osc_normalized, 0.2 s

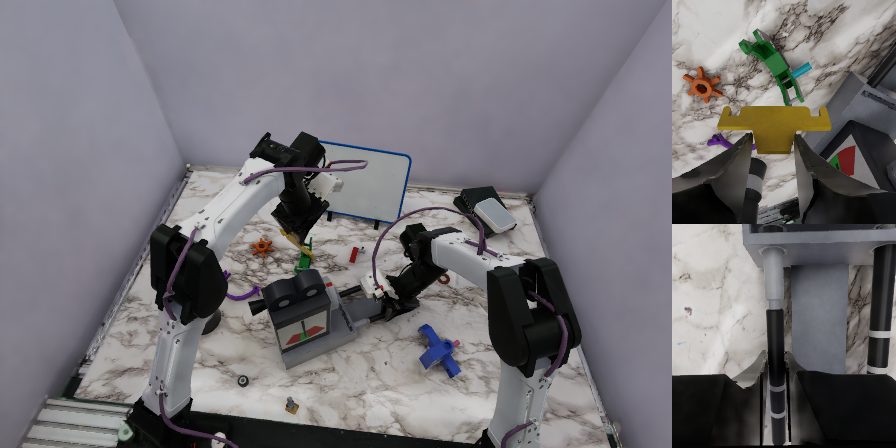R 292 -103 39, -33 58 -74, 87 49 -1, 15. L 411 122 162, 22 -17 -96, -60 -80 0, 37. Camera -77 5 810, 63 4 -78, 9 -100 3

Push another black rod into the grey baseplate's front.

[-0.001, 0.021, 0.065, -0.004, 0.001, 0.001, 1.00, 0.000, 0.000, 0.000, 0.000, 0.000, 0.000, 0.53]
